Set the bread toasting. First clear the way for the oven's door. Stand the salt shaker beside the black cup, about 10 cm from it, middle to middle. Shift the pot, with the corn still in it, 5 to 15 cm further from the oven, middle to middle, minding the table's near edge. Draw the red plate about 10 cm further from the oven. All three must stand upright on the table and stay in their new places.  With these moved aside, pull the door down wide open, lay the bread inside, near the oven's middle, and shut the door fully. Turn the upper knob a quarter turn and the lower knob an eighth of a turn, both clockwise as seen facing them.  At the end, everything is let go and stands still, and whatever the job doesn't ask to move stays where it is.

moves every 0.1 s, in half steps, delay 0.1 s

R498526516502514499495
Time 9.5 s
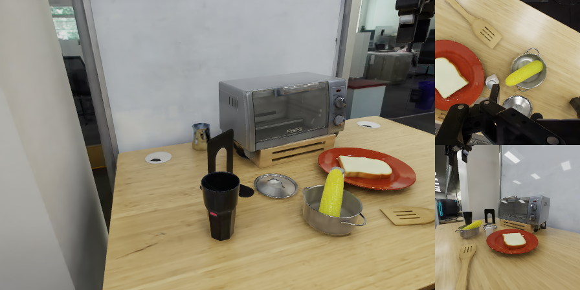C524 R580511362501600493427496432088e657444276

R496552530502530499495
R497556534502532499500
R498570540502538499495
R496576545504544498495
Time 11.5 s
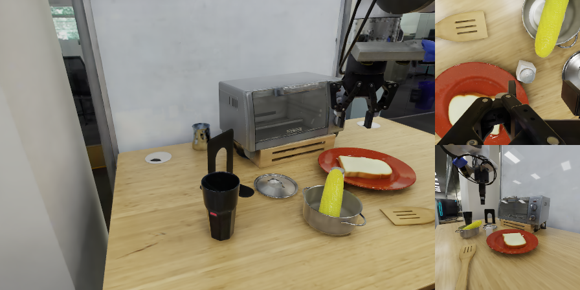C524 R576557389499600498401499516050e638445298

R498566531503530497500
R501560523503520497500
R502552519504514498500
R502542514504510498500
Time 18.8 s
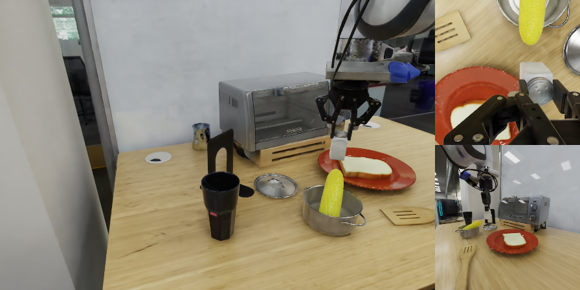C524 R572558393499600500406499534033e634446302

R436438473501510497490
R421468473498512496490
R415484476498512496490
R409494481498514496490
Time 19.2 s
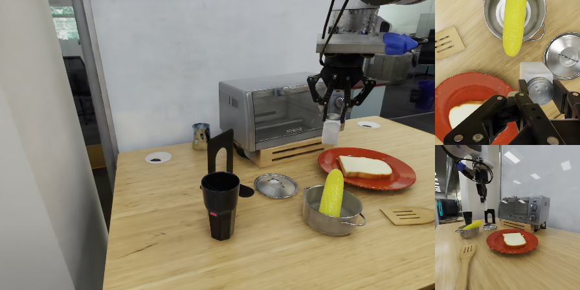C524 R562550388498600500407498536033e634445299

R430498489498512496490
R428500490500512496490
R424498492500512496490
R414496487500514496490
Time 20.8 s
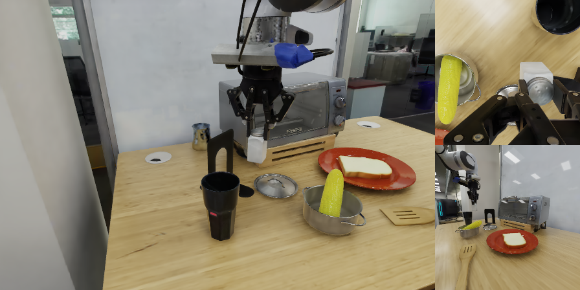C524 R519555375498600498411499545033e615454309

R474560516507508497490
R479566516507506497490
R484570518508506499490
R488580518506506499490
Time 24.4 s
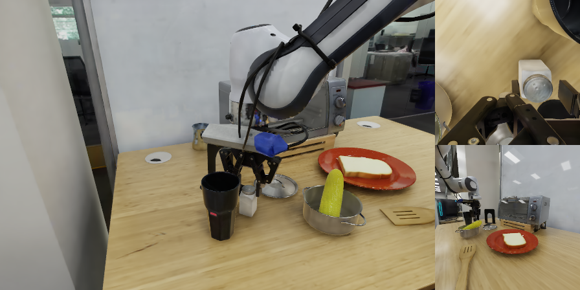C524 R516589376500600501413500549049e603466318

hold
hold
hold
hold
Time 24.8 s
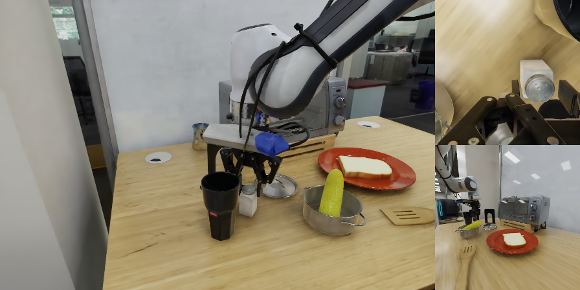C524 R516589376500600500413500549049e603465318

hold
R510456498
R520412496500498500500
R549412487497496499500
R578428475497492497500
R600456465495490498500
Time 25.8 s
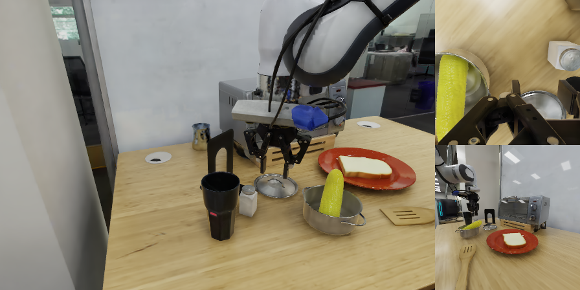C524 R531577374502600502411501546045e615454310

R569498472495490504500
R571494473497490503500
R575492472498490505500
R585492470498490505500
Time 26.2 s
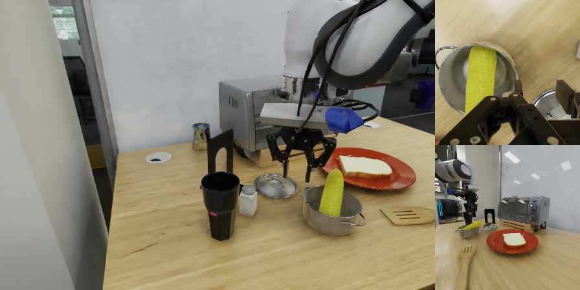C524 R543577370502600501410502543043e622450306

R566492476498492505500
R569490474498490505494
R571490473498490505494
R576492474497490503500
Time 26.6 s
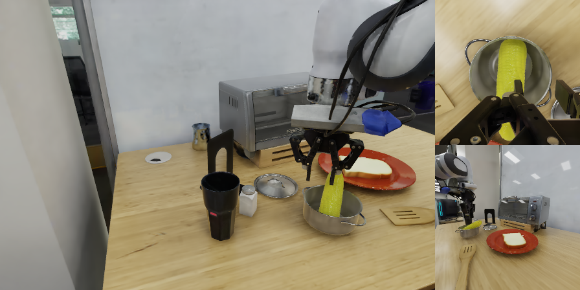C524 R554578367502600501408501540040e628447301

R565492478498490505500
R556494482498492505500
R546496484498492505500
R538498488498492505500
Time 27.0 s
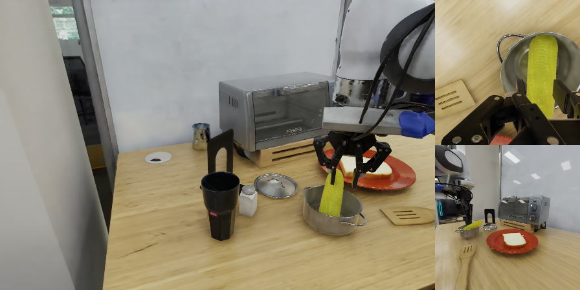C524 R565578364502600501407502537037e634445296

R529500492498494505500
R524498494498494505500
R515498495498494505500
R512496497498494505500
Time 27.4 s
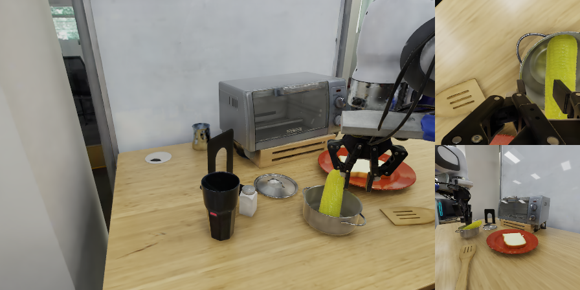C524 R571579362502600501406502535037e637444293

R511496500498496505500
R511496500498496505500
R512496502498496505500
R505494502498496505500
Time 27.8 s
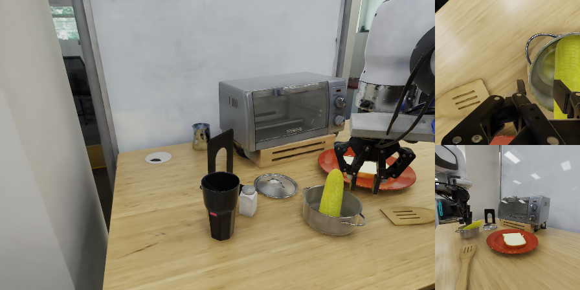C524 R574580361502600501406502534037e639444292

R500492504498496505500
R493492505
R492492506
R492492506
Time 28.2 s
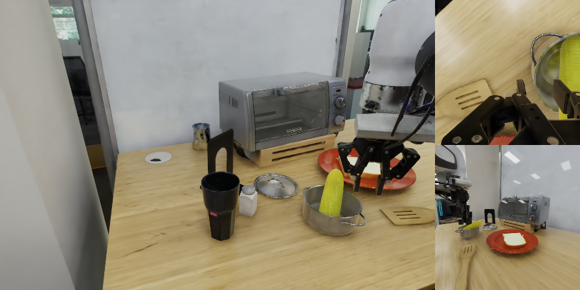C524 R575580361502600501406501534037e640444291

R492492506
R494492507
R494494507
R496496506
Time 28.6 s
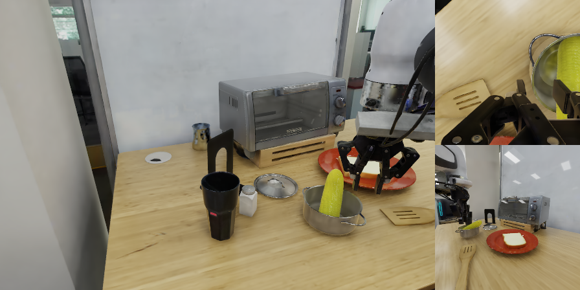C524 R574579361500600500405500533037e640444291

R495498504
R495500504
R497500503
hold
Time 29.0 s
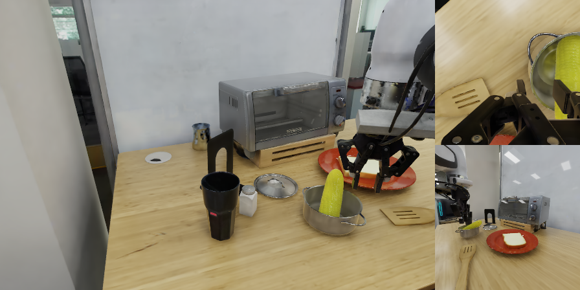C524 R574579361499600501405499532037e640444291

hold
hold
hold
hold
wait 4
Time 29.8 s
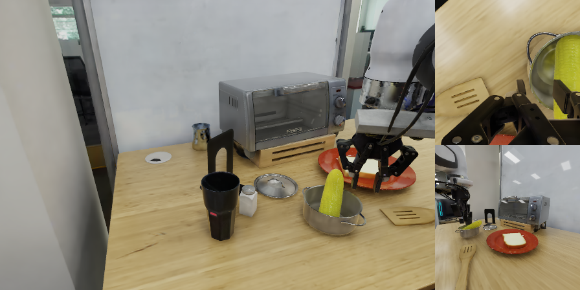C524 R574579361499600500405499532037e640444291

hold
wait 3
R500524500
R500542500
R501548502
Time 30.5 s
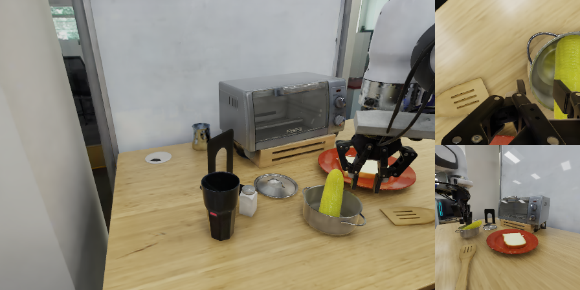C524 R574580361500600500405500532037e639444292

R497552503
R498550505
R497544503
R497532503
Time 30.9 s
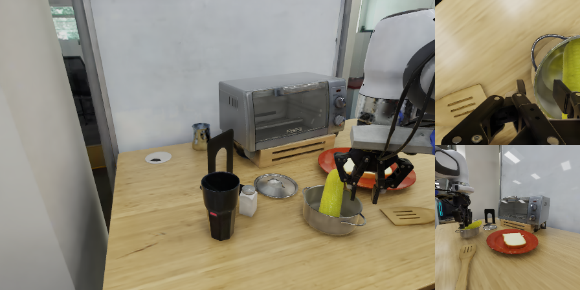C524 R574587361501600498405501532037e635445296

R497526503
R497522503
R497520503
R499522503
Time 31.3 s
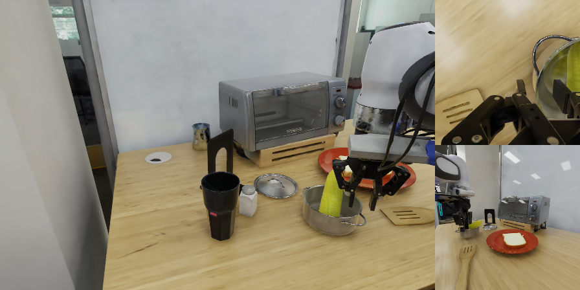C524 R574590361501600498405501532037e633446299

R499522503
R499522503
R499516503
R499510503
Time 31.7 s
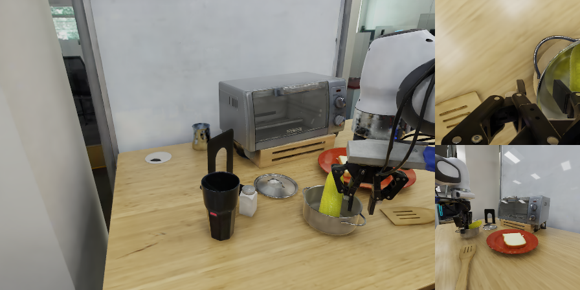C524 R574593361501600498405501532037e631446301

R499506503
R499502503
hold
R504502498
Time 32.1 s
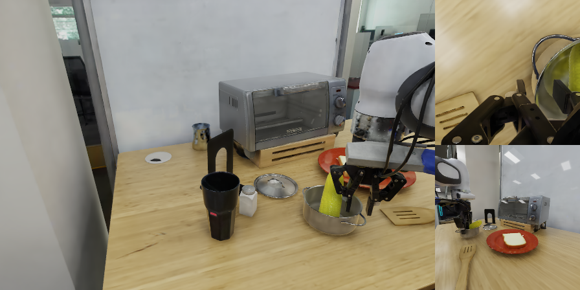C524 R573594362500600499405500532037e631447302

R506502498
R506502498
R504500498
hold
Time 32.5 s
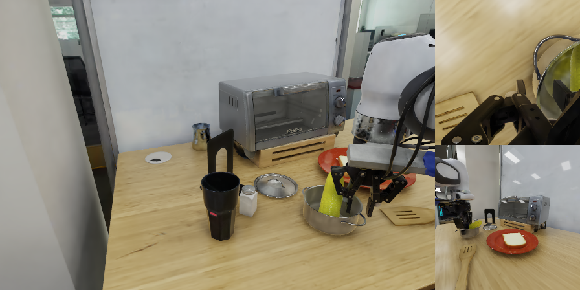C524 R574594362500600500405500532037e631447302

hold
hold
hold
hold
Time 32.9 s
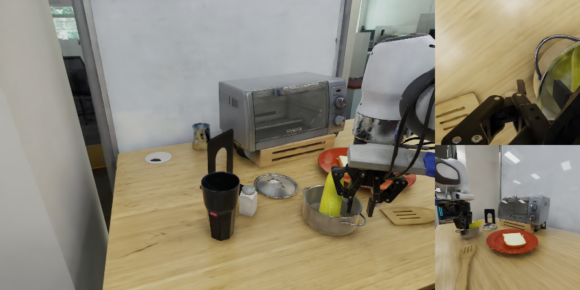C524 R574594362500600500405500532037e631447302

hold
hold
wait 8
R501500497499500498463
R501500497499500498463
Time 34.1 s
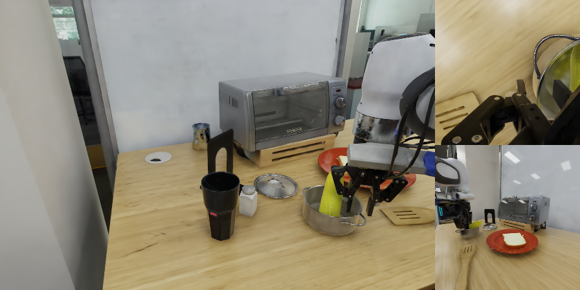C524 R574594362500600500405499532036e631447301

R501500497499500498466
R501500497499500498476
R501500497499500498486
R499500498500500500495
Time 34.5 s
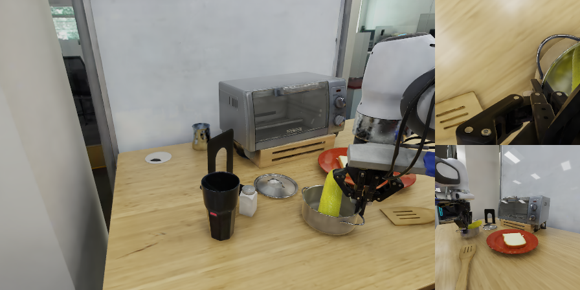C524 R574594362500600501405500532006e631447301

R499500498498500501495
R499500498498500501495
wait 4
R495480493
R490462491
R464460477
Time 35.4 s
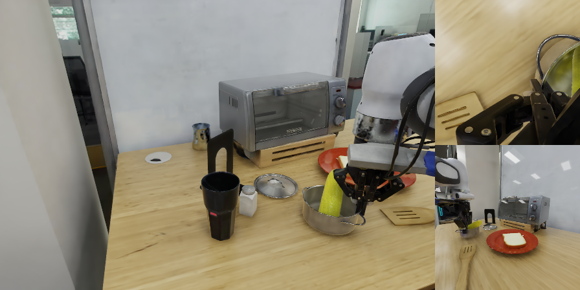C524 R574594361500600500406500533006e631446301

R435464465
R439476470
R426486465
R421492464
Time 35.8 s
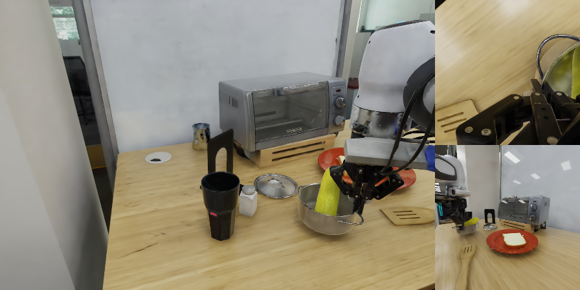C524 R568589356500600500405500531006e633445297

R432496475
R424498472
R417502469
R429506477
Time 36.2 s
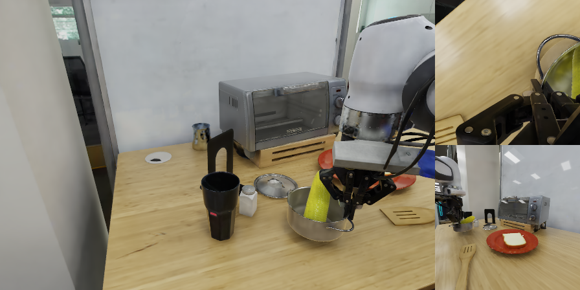C524 R561588351500600500405500532006e631445296

R423508474
R427508477
R429508478
R440508487
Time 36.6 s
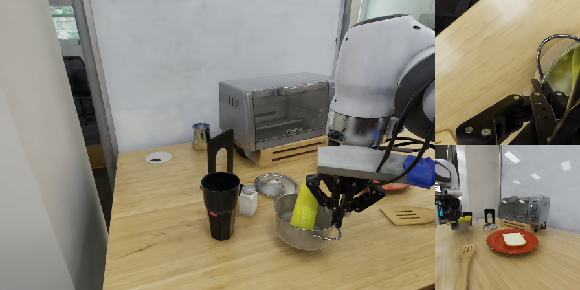C524 R552588345499600500405500532006e628446297

R448512490
R454516494
R457520497
R460520498
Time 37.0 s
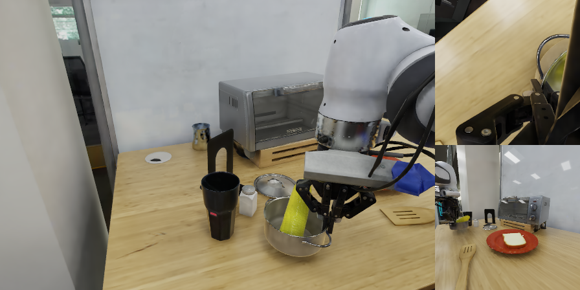C524 R548589342499600499405500532006e626447298

R466522502
R469524505
R473526508
R473528508
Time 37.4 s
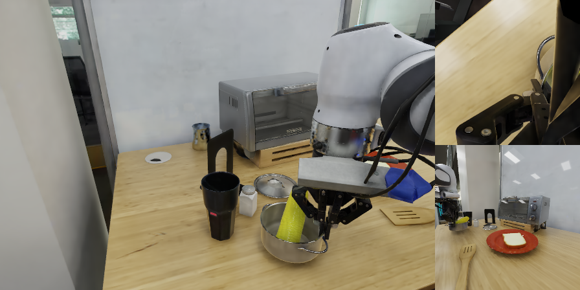C524 R547591341501600498405501533006e624448299

R472524510
R472518510
R470512511
R470510511505500502495
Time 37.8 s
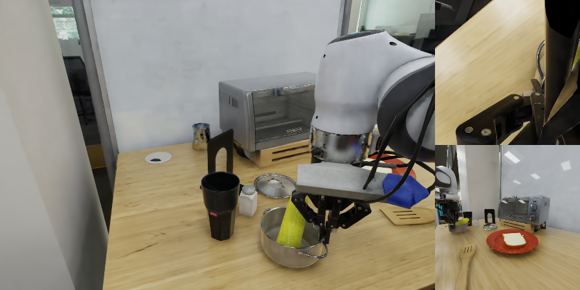C524 R547593341501600498405502533006e622449300

R472508510506500504495
R472510510505500502530
R477510508503500503530
R485508506501500502528
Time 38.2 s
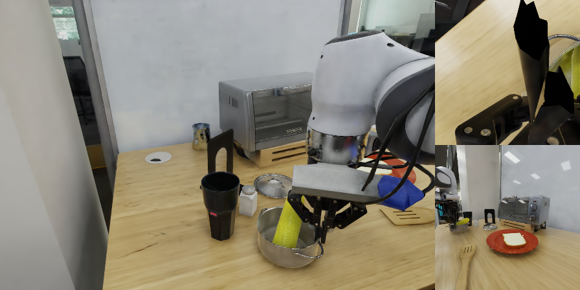C524 R544593342501600500405501533017e621449301

R493508505501500502518
R500504504500500500508
R503502503
R504498500
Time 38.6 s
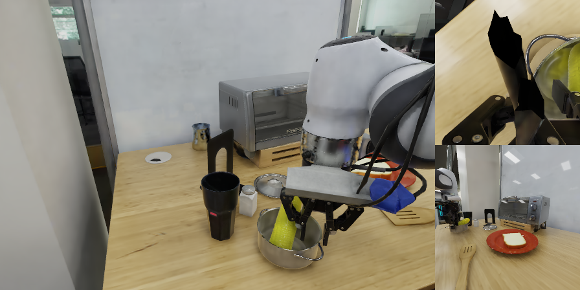C524 R543594342500600500405500533036e620450302

R504498498
R504498498
R504498498
R504498498
R504498498
R504498498
R504498498
R504498498
R504498498
R504498498
R504498498
R504498498
R504498498
R504498498
R504498498
R504498498
R504498498
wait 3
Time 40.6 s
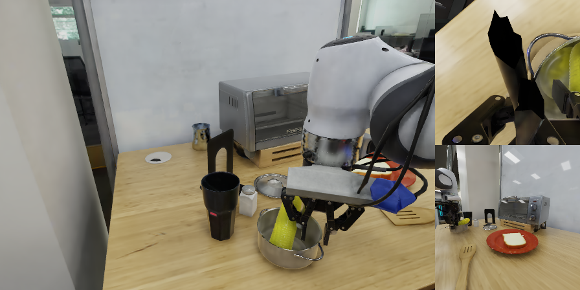C524 R543594342500600500405500533036e620450302

hold
R500454500
R500406500
R505388522503486503500
R507386541508472508500
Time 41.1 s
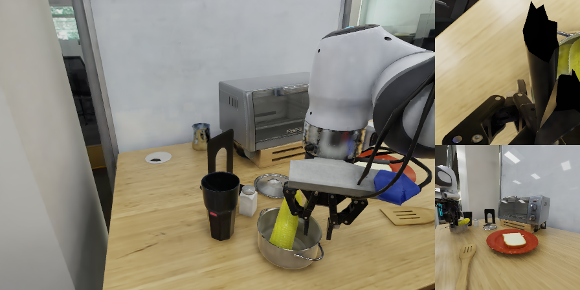C524 R544586343501600501405500531036e624448299

R512422558508460509500
R521460569508454509500
R526492574510450509506
R525506578511450510506
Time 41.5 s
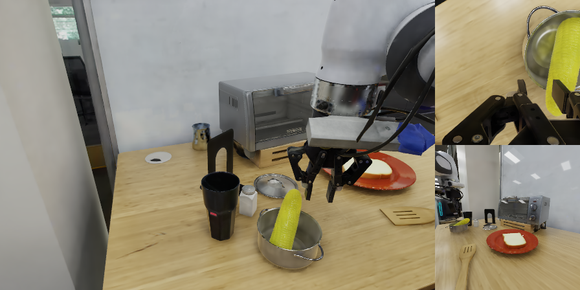C524 R546575352496600506401496510036e632445294

R520510581514448511507
R518508582515448513500
R516506582515446513500
R516506582515448513500
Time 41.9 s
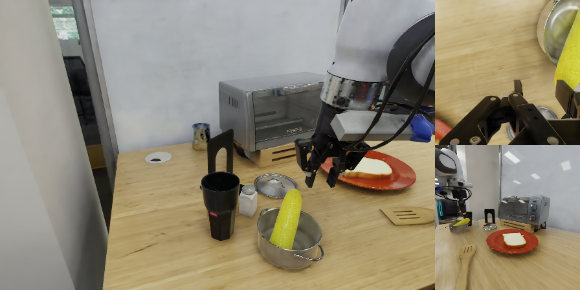C524 R550575362491599510401492487043e633445295

R514508583515448513500
R513510584515450513500
R512512582514450511505
R512512582514452511505
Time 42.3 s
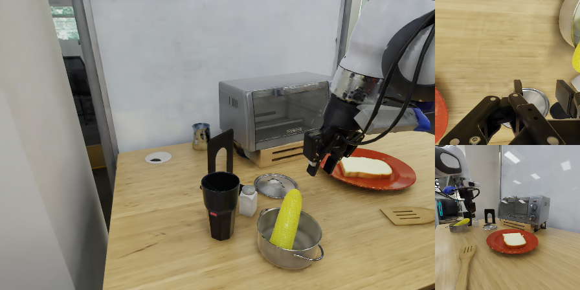C524 R553574372482597513409488461044e634445297

R511512580516454511506
R508512584516456511500
R507510586516458511500
R504510590515458509500
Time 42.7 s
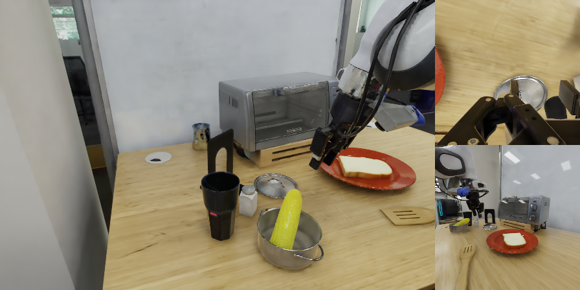C524 R557575380474596513421486440051e633446299

R506510593517458508500
R507512595517458508500
R508512594515456509505
R508514594515454509505
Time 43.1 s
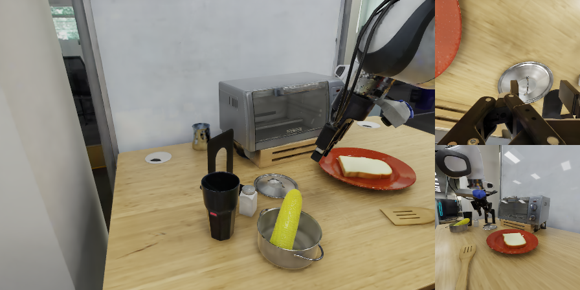C524 R560574390467593513437488423051e632447303

R507512597513450510506
R508512599514450511500
R507514602514448511500
R507516602515448513500
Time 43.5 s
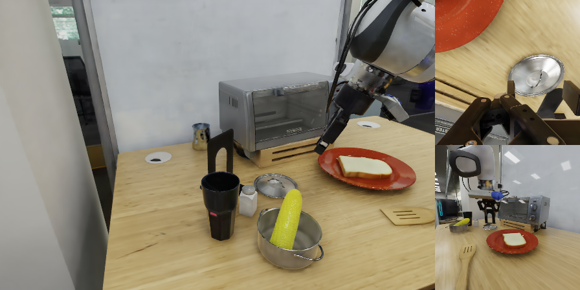C524 R564574402459591510461492408058e631449310

R507522602515448513500
R506528600515452513500
R500528581511466510500
R492544562508478508505
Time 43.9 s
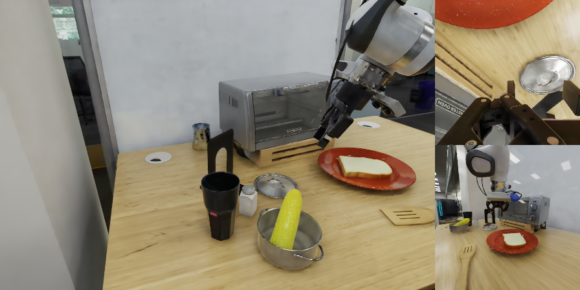C524 R567574412454588505483497402058e630452316

R487552545505486507505
R485556535502490506500
R488554533502494506500
R493548534502496506500
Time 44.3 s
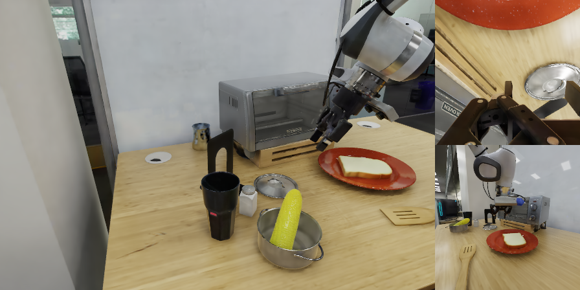C524 R567579415452588503492499400063e629455322

R495540535
R497536532502498504500
R497534532
R496534530502498506500
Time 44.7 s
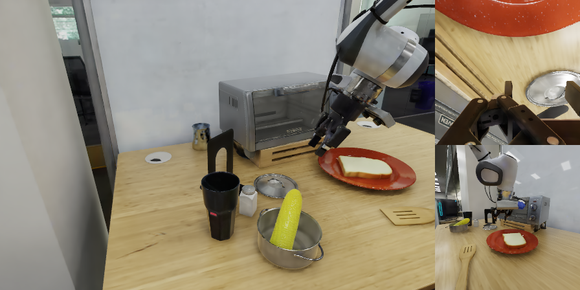C524 R567583416452588502494499400063e628457325

R496534530
R495530528
R495524528
R494520527
